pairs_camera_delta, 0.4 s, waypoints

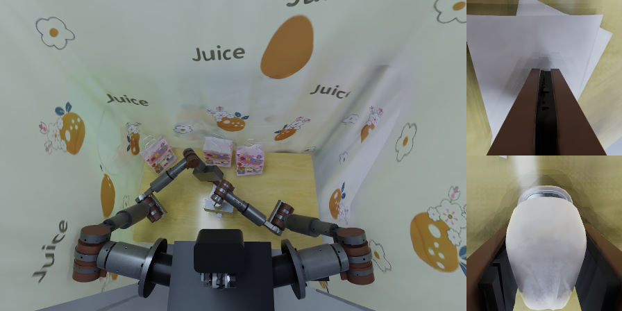R -72 304 1272, 0 40 92, 99 14 -6, 26. L -90 159 1332, 45 59 67, 86 -9 -50, 0. Camera 1309, 1 -40 -92

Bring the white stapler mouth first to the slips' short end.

R: position x=-32 y=-10 z=+3 rotation rx=+0.3 ry=+1.0 rz=+2.0 grip=-4 | L: position x=+0 y=+0 z=+0 rotation rx=-0.1 ry=+0.0 rz=+0.0
